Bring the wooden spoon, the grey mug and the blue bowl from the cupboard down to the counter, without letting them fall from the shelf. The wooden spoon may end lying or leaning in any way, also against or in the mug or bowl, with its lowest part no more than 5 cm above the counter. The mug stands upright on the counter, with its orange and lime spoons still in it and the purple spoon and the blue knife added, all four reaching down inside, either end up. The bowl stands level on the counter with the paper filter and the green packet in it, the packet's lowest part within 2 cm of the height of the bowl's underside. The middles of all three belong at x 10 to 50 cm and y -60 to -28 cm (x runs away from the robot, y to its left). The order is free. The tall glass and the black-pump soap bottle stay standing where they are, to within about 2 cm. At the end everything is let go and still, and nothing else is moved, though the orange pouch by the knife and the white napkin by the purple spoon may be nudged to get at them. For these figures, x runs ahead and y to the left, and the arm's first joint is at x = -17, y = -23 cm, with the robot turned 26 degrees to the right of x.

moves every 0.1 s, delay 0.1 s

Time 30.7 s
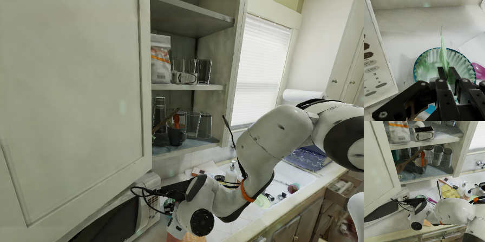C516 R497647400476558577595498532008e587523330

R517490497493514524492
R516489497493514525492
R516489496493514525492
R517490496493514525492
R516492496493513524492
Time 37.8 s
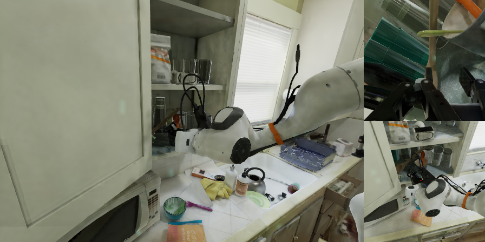C516 R484560406440520578554582521038e625506326

R471506518499497501500
R475506516499497501500
R477506516499497501500
R478506515499497501500
R479507514499497501500
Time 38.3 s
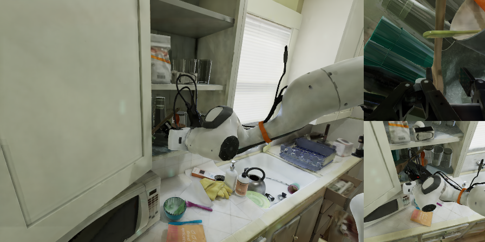C516 R479560410440519578554582521038e618507327

R479507514498497501500
R479508514498497501500
R480507513498497501500
R482507510499497501500
R484506508499497501500
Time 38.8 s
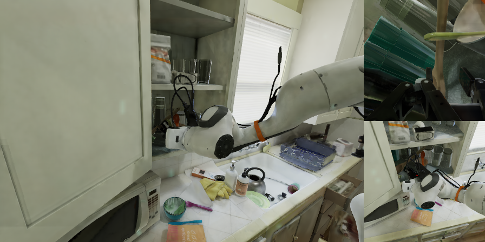C516 R476561413440519578554582521038e615508329

R486506506499497501500
R487506506499498501500
R487506506498498501500
R489505505
R491504504
